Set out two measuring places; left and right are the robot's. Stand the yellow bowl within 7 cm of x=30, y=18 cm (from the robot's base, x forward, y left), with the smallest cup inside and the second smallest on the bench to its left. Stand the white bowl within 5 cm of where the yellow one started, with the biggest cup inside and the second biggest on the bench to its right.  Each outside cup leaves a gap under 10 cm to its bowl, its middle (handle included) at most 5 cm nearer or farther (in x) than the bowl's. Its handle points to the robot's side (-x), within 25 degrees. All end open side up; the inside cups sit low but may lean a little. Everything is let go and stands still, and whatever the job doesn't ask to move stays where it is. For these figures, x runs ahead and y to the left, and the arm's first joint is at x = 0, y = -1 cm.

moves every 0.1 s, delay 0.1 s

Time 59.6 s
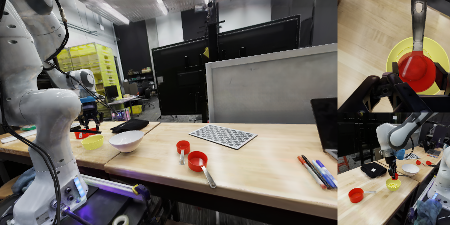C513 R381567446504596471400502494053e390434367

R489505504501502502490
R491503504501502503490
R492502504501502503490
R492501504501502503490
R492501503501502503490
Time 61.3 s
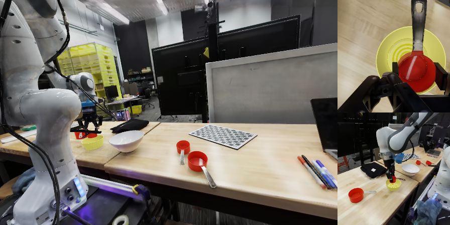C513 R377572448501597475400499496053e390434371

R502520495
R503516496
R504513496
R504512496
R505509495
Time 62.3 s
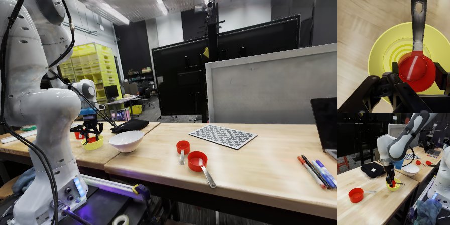C513 R376582448499597475400498496053e391435379

R506503496
R506502496
R507502495
R507502495
R506501496501500497514
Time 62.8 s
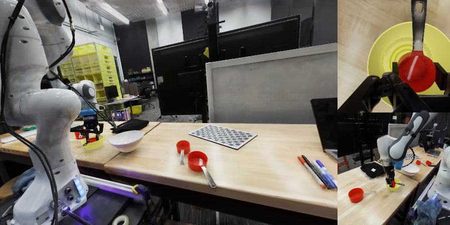C513 R376583448499597475400499497053e391436379

R505500497501500498511
R503499498501500499511
R503498498501500500506
R502498499
R502497500
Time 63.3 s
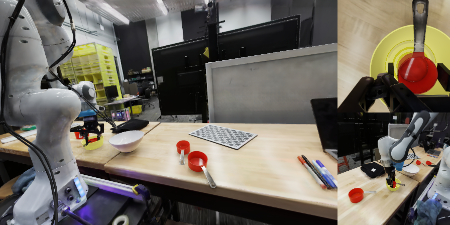C513 R377583447501597476400500497064e391436379

R501497500
R501498500
hold
hold
hold
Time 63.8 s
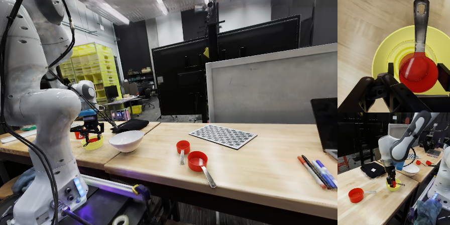C513 R378583447501597476400501497064e391435378

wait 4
R499490503
R499480505
R498463509
R497449511500499501500
R491447517501499501500
R485450522502499502500
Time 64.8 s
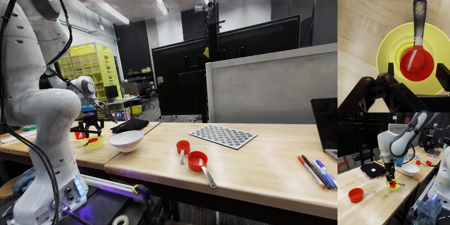C513 R378577449502597478400501496064e390434374

R477463527503499503478
R471474530502498504478
R468484533501498504480
R465491535501498504490
R464497538500499504500
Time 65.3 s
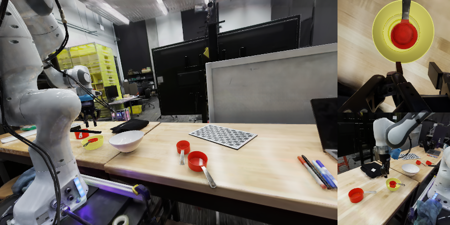C513 R373562460502599487400501493043e389434369

R462501541500500504500
R462505544501501504500
R462506546501501504500
R462507547502500503500
R463508548502500503500
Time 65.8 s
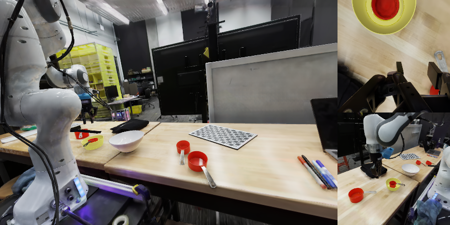C513 R362560473498600491401497490042e389435377

R464508548503500502500
R467508547503500501500
R474508537
R477508533501501500500
R479508530501501500500
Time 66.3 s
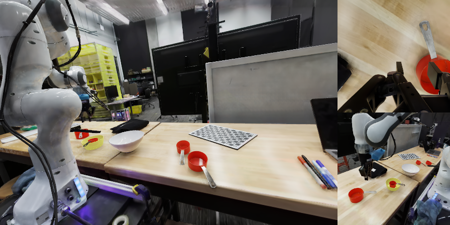C513 R352560486496600495401495488042e388438388

R481507528502501500500
R482507526
R485508521
R487508519500501500500
R488508517
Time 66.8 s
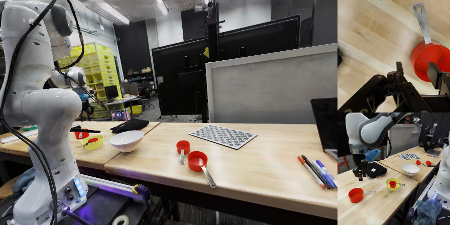C513 R347560493495600498401495487042e387440393

R488508517500501500500
R488508517
R488508516501501500500
R488508515
R490508512
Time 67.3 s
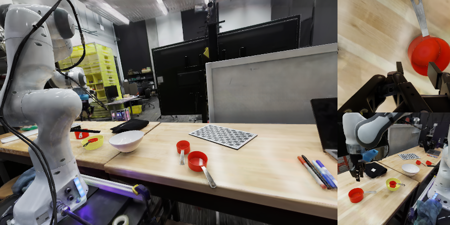C513 R345560496494600499401494486042e387442395

R492507510
R493507509
R494507509
R494508508
R494508508
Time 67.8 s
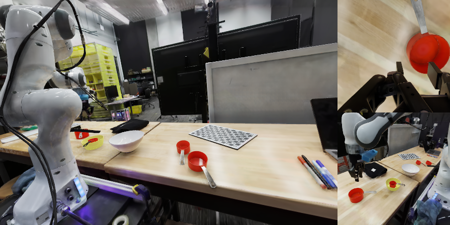C513 R345560497494600500401494486042e387442396

R495508507
R497506505
R499503504
R501500502
R502498500
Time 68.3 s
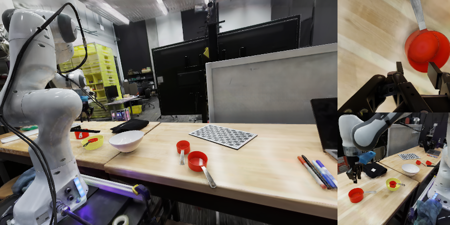C513 R343562499494600499401494488042e387444399

R502497499
R502498498
R501498497
R501498497
R501498497
R501498497
R502498497
R502498497
R502498497
R502499497
R501500497
